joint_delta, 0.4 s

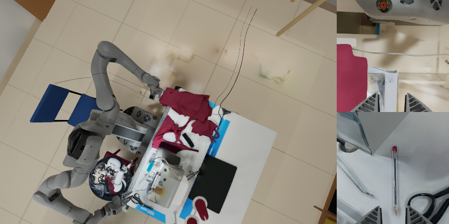R joints -118 -40 57 -123 27 -30 51, 288 -453 59, 52 32 -79, 53 -85 0, 29. L joints 155 51 -65 -135 15 9 -57, 103 471 5, 0 -1 -100, -100 -1 0, 32. Camera 310 282 1206, -3 6 -100, 91 42 0

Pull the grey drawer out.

R504497496500501496497501 L499504506503504501505501
